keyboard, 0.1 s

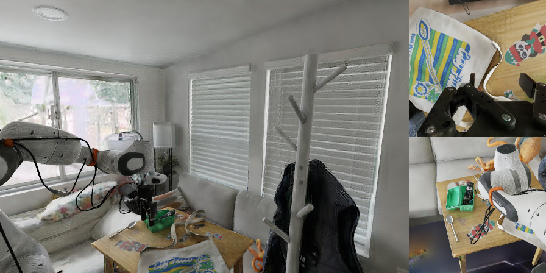R -233 479 874, 7 100 -5, -63 8 77, 73. Camera 635, 0 12 99, 100 -2 0

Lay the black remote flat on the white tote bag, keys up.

> d5 f1 w25 e1 x3
